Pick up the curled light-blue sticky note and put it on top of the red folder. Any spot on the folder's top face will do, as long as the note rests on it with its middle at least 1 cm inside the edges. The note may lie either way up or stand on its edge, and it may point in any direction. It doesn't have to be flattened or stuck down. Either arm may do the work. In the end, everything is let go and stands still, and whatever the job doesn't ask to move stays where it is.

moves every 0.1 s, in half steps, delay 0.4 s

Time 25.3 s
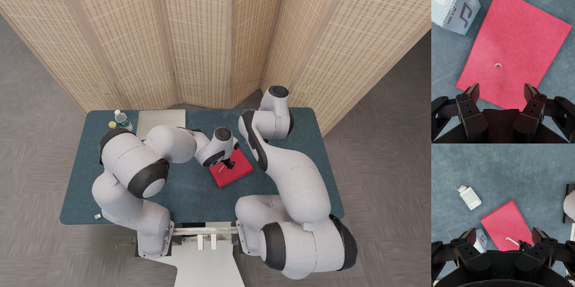C563 R555731371499600498499498400085e554645254 L514780362504600502580498440071e446641305

L490508492494502502500
L494508494494502502500
L496504498
hold
hold
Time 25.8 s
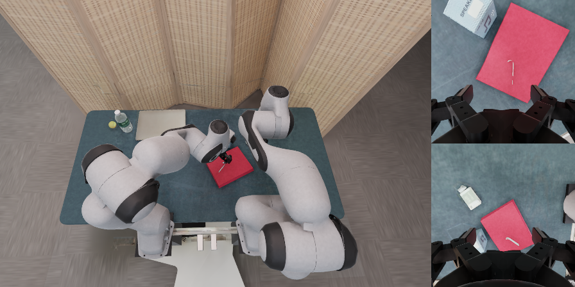C563 R555731371499600498499498400085e554645254 L509768364502600505580501440085e442638292

L504500502
L506500501
L506500501
L506500501
L504500502
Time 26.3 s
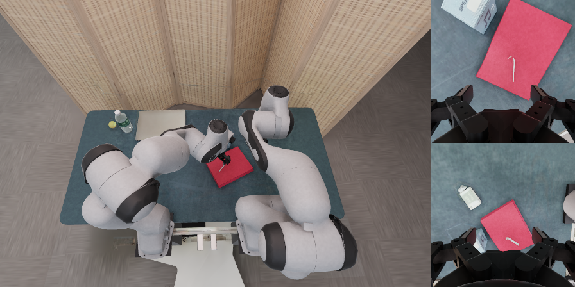C563 R555731371499600498499498400085e554645254 L507769364501600503579501439085e442638292

hold
hold
hold
hold
hold
hold
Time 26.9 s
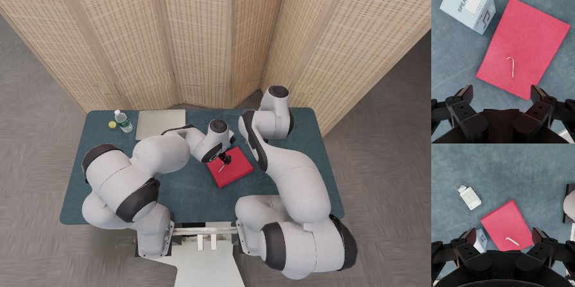C563 R555731371499600498499498400085e554645254 L508769364501600502579500439085e442638292

hold
hold
hold
hold
hold
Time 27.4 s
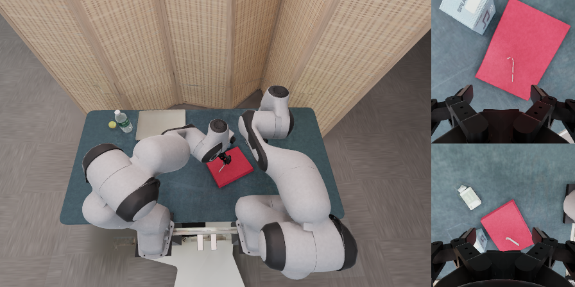C563 R555731371499600498499498400085e554645254 L508769364501600502579500439085e442638293

hold
hold
hold
hold
hold
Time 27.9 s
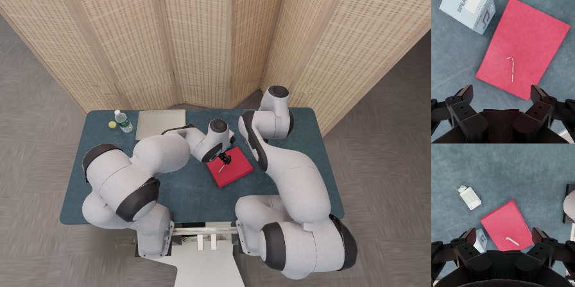C563 R555731371499600498499498400085e554645254 L508769364501600502579500439085e442638293

done
